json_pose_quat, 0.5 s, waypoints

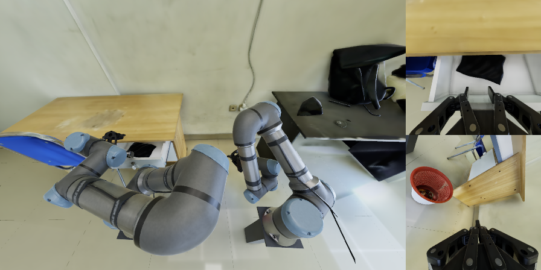R 401 -153 -197, 55 66 -50, 57 14 81, 0. L 285 481 -51, 41 3 -91, 6 -100 -1, 53. Camera -111 -2 548, 70 5 -72, 4 -100 -3
{"right": {"position": [0.401, -0.153, -0.197], "rotation": [0.086, 0.433, 0.750, 0.492], "gripper": 0.000}, "left": {"position": [0.285, 0.481, -0.051], "rotation": [0.009, -0.978, -0.029, -0.208], "gripper": 0.053}}

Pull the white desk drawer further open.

{"right": {"position": [0.401, -0.152, -0.197], "rotation": [0.086, 0.433, 0.750, 0.493]}, "left": {"position": [0.301, 0.480, -0.057], "rotation": [0.004, -0.977, -0.022, -0.213], "gripper": 0.051}}
